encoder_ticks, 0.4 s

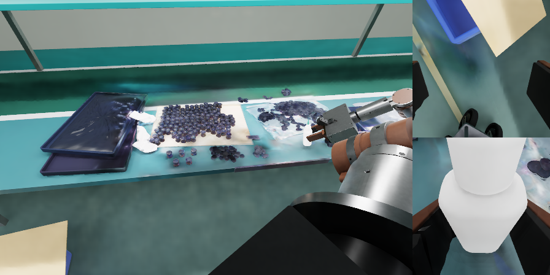R joints 34 -51 -16 -92 106 83 -70, 363 -722 61, 55 41 -73, 59 -80 0, 37. L joints -113 -107 73 -119 24 121 -25, 563 459 -34, 24 2 -97, 64 -76 15, 72. Torso joints 348. Base. Head -35 43. Camera 138 -45 582, 59 -43 -68, -58 -81 0
2439,1471,1863,996,3256,2992,1254,37,760,833,2878,689,2325,3424,1764,72,348,0,0,2048,1645,2537

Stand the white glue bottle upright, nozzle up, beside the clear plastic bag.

2490,1454,1847,1075,3313,3028,1152,26,760,833,2878,689,2325,3424,1764,72,348,0,0,2048,1646,2537
